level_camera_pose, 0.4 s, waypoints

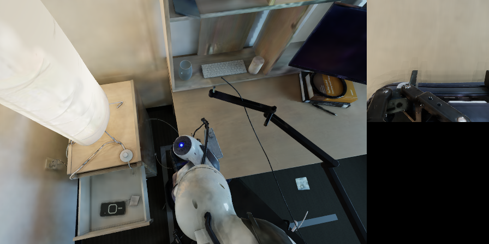R 114 908 183, 34 93 10, 28 0 -96, 88. Camera 981, 0 93 38, 100 0 0
R528727296534593510528500404088

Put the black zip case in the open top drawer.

R532725295536593508522500402088
